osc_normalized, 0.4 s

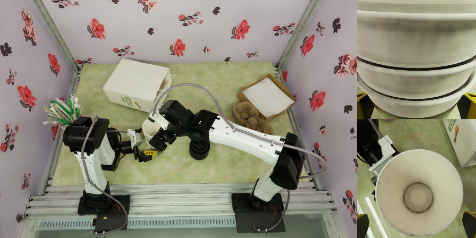R 225 71 216, 33 55 -76, 85 -52 -1, 92. L 242 114 69, 20 -97 -12, -98 -20 2, 80. Camera -168 8 965, 51 0 -86, -2 -100 0

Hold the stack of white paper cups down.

[0.000, 0.000, 0.000, 0.000, 0.000, 0.000, -1.00, 0.011, -0.003, 0.002, 0.000, -0.008, 0.011, -0.60]
